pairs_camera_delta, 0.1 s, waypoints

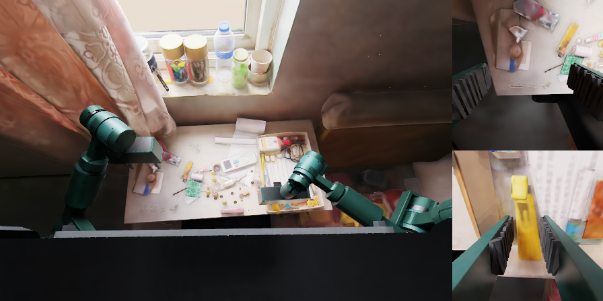R 185 192 819, 0 37 93, 100 -6 2, 27. L -264 46 706, 0 37 93, 100 -2 1, 80. Base. Head 0 68. Camera 856, 0 -37 -93

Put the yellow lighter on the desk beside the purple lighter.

R: position x=+1 y=-3 z=-12 rotation rx=+0.0 ry=+0.1 rz=+0.0 grip=-9 | L: position x=+0 y=+0 z=+0 rotation rx=-0.3 ry=-0.2 rz=-0.2 | base forward=+0 left=+0 turn_left=+0.0 | head pan=+0.0 tilt=-0.4
